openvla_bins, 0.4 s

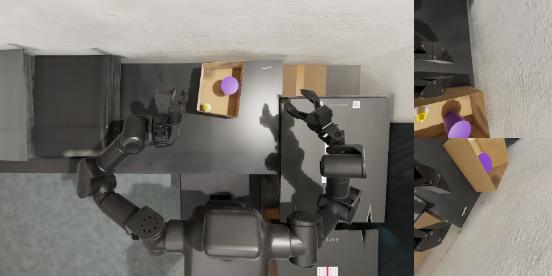R 363 -169 936, -36 -68 63, 81 -57 -15, 63. L -119 -187 940, 10 -67 74, 99 12 -3, 28. Camera 1149, -3 8 -100

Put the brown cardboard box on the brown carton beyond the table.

85 135 130 118 139 96 132 94 128 129 128 128 128 71
